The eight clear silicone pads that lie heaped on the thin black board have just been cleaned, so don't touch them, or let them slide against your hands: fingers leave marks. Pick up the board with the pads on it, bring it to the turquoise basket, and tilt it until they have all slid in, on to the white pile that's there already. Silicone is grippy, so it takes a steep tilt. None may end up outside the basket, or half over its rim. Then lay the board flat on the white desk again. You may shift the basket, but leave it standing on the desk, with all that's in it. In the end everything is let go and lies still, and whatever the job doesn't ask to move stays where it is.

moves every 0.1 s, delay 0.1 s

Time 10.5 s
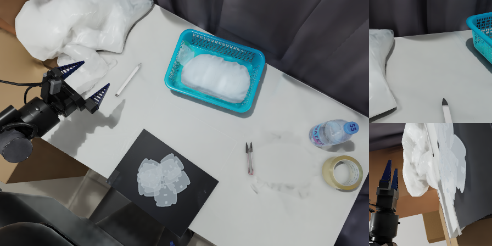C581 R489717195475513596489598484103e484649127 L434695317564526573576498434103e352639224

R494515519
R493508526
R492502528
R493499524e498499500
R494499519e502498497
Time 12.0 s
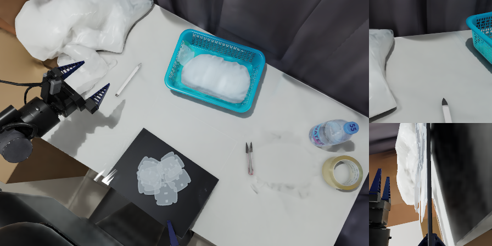C581 R486721210475513596488598484002e485652131 L434695317564526573575498434103e352639224

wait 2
R501498501501499499499
R502495502
R510488509502498498499
R517484515503496498499
R526481524504494497499e527503497
R532479531504493497499e535506500
R534477535504492498499
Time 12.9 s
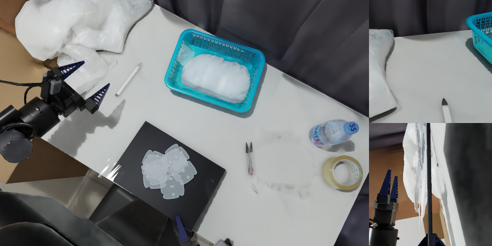C581 R494715217469511595491599486002e491653130 L434695317564526573575498434103e352639224

R534477536505492497499
R536479537504492497499
R538481538502492498499
R535488535502493499499
R531494531501494499499
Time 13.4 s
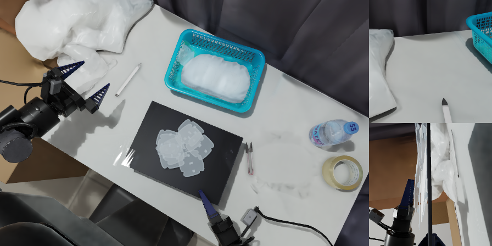C581 R512704237455507589496599490002e512658138 L434695317564526573575498434103e352639224

R521498521500496500499
R513498513
R506499505
R503499502
R502499501
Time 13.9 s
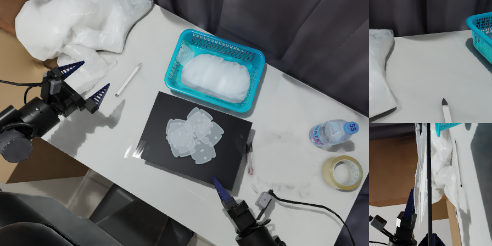C581 R518704243452507587496599489002e520660146 L434695317564526573575498434103e352639224

R502498501
R502498501
R502498500
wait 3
R502499505
R504498510
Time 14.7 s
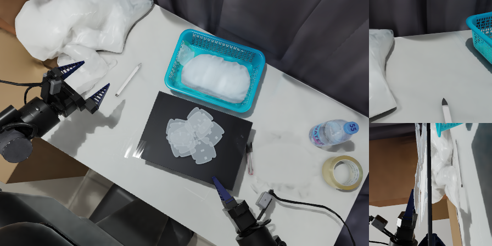C581 R518704243452507587496599490002e521660147 L434695317564526573575498434103e352639224

R507497521498500500499
R509496528496500501499
R510493533497499501499
R510493535496499501499
R511492535493500502499
